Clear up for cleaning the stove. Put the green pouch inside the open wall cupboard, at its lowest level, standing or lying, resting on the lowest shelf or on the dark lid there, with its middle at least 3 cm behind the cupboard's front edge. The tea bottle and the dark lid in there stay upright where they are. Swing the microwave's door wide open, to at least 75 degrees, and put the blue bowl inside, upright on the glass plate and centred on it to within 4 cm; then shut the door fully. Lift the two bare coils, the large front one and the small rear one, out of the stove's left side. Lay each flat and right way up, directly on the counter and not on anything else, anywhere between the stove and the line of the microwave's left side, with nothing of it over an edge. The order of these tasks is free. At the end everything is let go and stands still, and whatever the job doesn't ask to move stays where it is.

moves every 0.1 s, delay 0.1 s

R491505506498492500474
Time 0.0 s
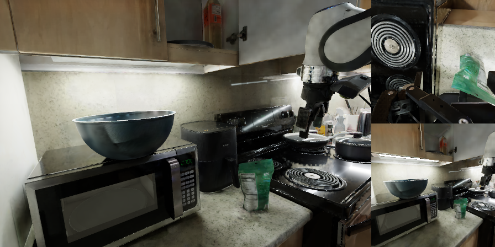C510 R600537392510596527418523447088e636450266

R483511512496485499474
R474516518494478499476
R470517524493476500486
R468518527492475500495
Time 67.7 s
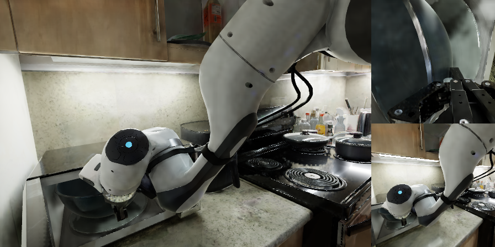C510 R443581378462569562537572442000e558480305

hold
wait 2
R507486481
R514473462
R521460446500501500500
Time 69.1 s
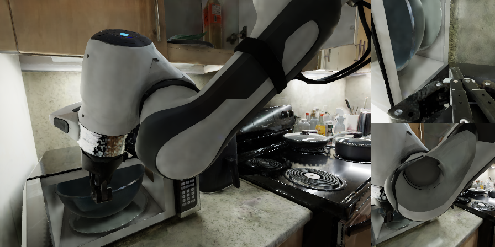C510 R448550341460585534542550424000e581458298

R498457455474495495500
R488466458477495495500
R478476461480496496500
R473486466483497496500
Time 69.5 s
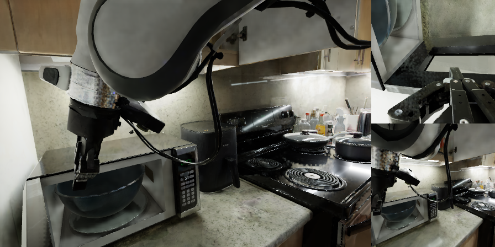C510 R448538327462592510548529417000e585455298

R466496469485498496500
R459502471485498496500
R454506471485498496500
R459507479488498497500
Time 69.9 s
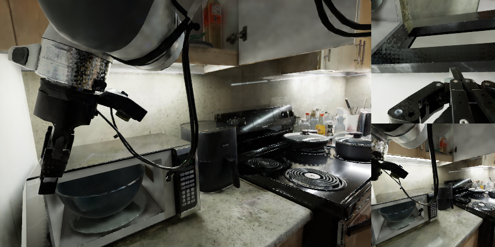C510 R440536314464593495551515415000e580459299

R459512480488498497500
R460516479488498497500
R466515483490499497500
R473527491493500498500
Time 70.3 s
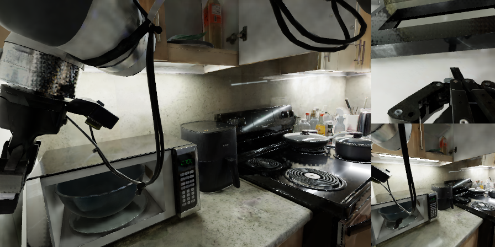C510 R432539307466593487553507415000e573464300

R481537498495500498500
R487537502496501498500
R498536508498502500500
R509533514500503502500
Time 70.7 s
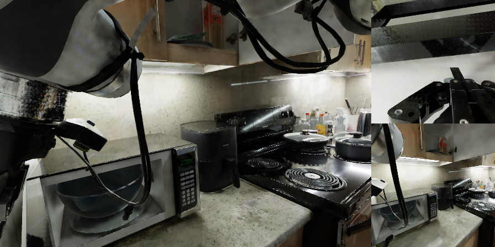C510 R430548306468593484553503415000e569467301

R512524513501503502500
R525515517502505502500
R537507520504506502500
R546505523506507501500
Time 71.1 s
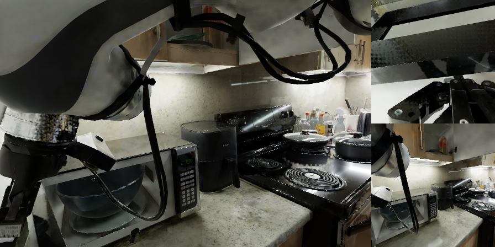C510 R433553310464592487551507414000e571465301

R552505528507509500500
R554505531508509500500
R553504533508510499500
R549504536508510499500
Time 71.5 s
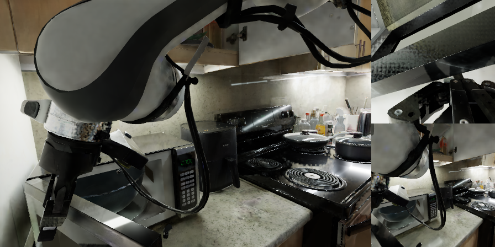C510 R446554317462592495545514412000e580459300

R546503538508510499500
R541502539508510499500
R537502541508510499500
R533501543508510498500
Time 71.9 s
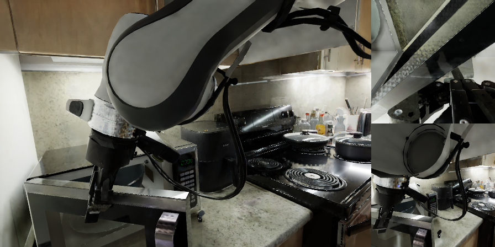C510 R458554328463593505539520410000e588454299

R529500544508509498500
R524500546508509498500
R520499548507509498500
R517500549507509498500
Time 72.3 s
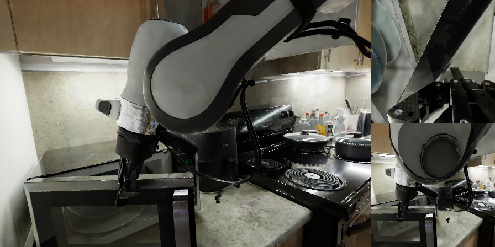C510 R466554341466593514533526409000e592452299

R513500551507509497500
R510500552507509497500
R507500550506509496500
R502500549505508496500
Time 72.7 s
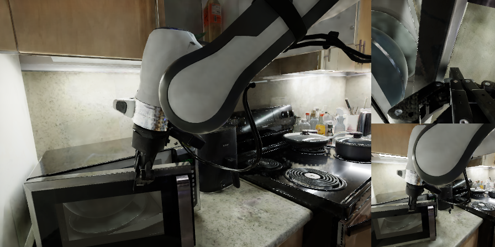C510 R471554354469593522528531409000e592452301

R498501549505508495500
R493502549505508495500
R490503547504508495500
R489503539504507495500
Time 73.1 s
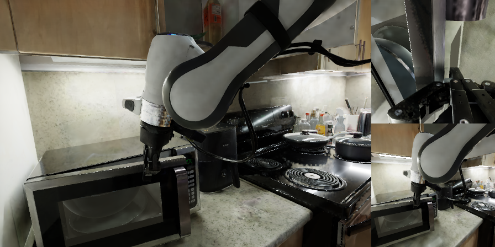C510 R472554366473592527524534409000e590454303

R488503535503506496500
R487503531503505496500
R488503526502505497500
R489503525502504497500
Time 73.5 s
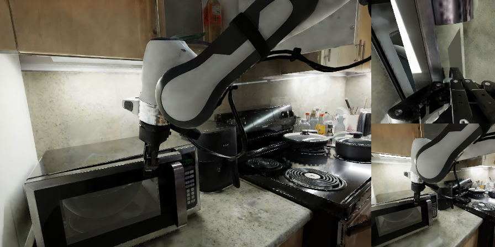C510 R471554372475593529523534409000e587455305

R489503523502504497500
R490502522502503497500
R490502522502503497500
R490502521502503497500
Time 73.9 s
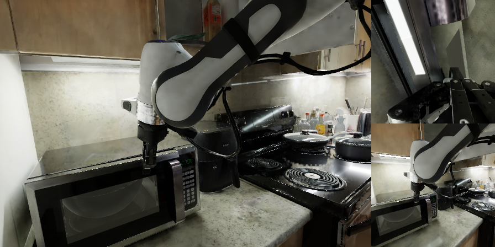C510 R470554375476592530522535409000e585457306

R490503521502503497500
R491503520502502497500
R492503517502502497500
R493503515501502497500
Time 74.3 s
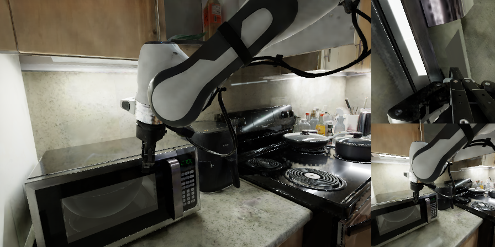C510 R468554377477592530521535409000e584458307

R494503513501502497500
R494502512501502497500
R494502512501501498500
R494502512
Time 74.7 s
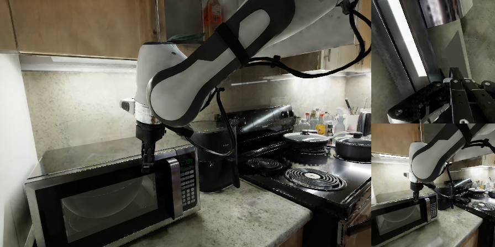C510 R469554377478593530521534409000e583458307

R493502512
R492500511
R492498511
R493497512
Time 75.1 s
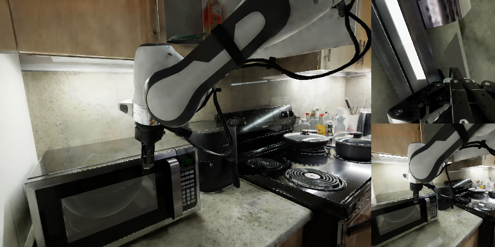C510 R469555377481594530522533408000e582459307

R493497512502501502500
R493497512503501502500
R507497506503501502500
R521496501503501502500
R535496496502501502500
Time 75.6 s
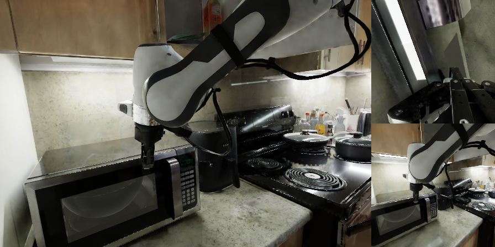C510 R469556378481593530522534409000e583458307

R534494493502501503500
R542492488501502503500
R547492483500503503500
R553493480500504503500
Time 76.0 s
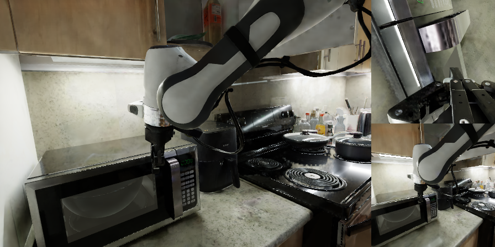C510 R478556379482593532521535409000e588456306

R557495486500507503500
R559496491501510502500
R558497495501512502500
R500500500500500500500
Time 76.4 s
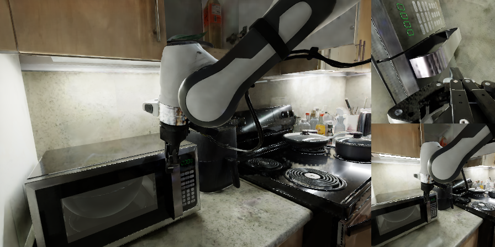C510 R487556378484593533517535408000e594453304

R500500500500500500500
R491497498
R492497498
R494497499
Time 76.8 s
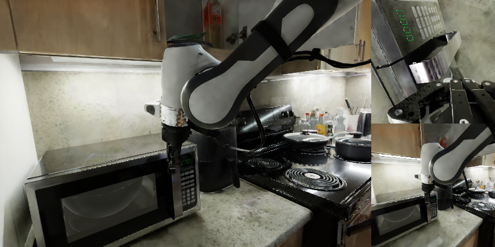C510 R487556378485593533518536408000e594452304

R495497499
R496497499
R496497499
R498498499
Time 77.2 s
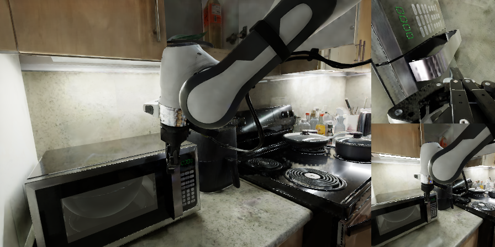C510 R487556378484593533518535408000e593453304

R499499500
hold
hold
hold
